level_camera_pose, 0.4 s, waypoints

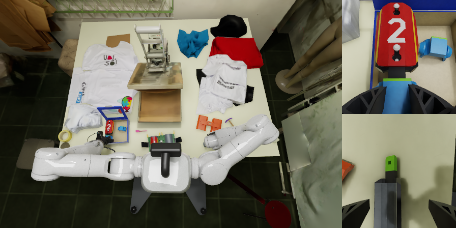R 321 1257 183, 33 94 6, 15 1 -99, 64. L -481 1222 230, -4 88 47, 100 1 7, 30. Camera 1343, -1 95 32, 100 1 0
R580814296533594506515501401064 L380806308496588547600501507030

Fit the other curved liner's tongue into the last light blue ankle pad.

R581819295532594511515506401026 L380812307497587549600500506000
